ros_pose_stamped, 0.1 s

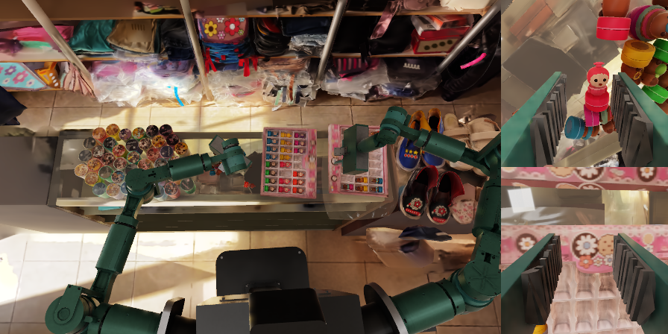R 463 -290 101, 15 20 -97, 98 -13 13, 34. L 490 102 46, 14 5 -99, 64 75 13, 29. Camera 78 45 1272, 30 -1 -95, -6 -100 -1
right_pose: {position: {x: 0.4635, y: -0.2899, z: 0.1008}, orientation: {x: -0.741, y: -0.660, z: -0.125, w: 0.025}}
right_gripper: {position: 0.0339}
left_pose: {position: {x: 0.4901, y: 0.1019, z: 0.0458}, orientation: {x: 0.348, y: 0.934, z: 0.049, w: 0.059}}
left_gripper: {position: 0.0291}

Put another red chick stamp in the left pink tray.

right_pose: {position: {x: 0.4633, y: -0.2900, z: 0.1006}, orientation: {x: -0.741, y: -0.660, z: -0.124, w: 0.025}}
right_gripper: {position: 0.0347}
left_pose: {position: {x: 0.4902, y: 0.1020, z: 0.0427}, orientation: {x: 0.349, y: 0.934, z: 0.051, w: 0.059}}
left_gripper: {position: 0.0292}
